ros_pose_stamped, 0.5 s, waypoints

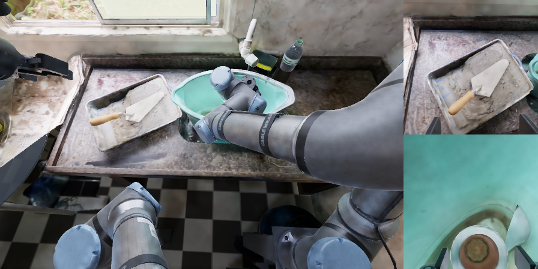R 556 -144 3, 22 -36 -91, -85 -53 1, 76. L 376 373 403, 47 -2 -88, 2 -100 3, 87. Camera 68 -2 743, 43 4 -90, 4 -100 -3
right_pose: {position: {x: 0.5557, y: -0.1437, z: 0.0033}, orientation: {x: 0.854, y: -0.474, z: 0.187, w: 0.107}}
right_gripper: {position: 0.0763}
left_pose: {position: {x: 0.3756, y: 0.3734, z: 0.4026}, orientation: {x: 0.970, y: 0.015, z: 0.241, w: 0.014}}
left_gripper: {position: 0.0873}

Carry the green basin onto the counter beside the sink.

right_pose: {position: {x: 0.5562, y: -0.2026, z: 0.1324}, orientation: {x: 0.961, y: -0.228, z: 0.148, w: 0.046}}
right_gripper: {position: 0.0767}
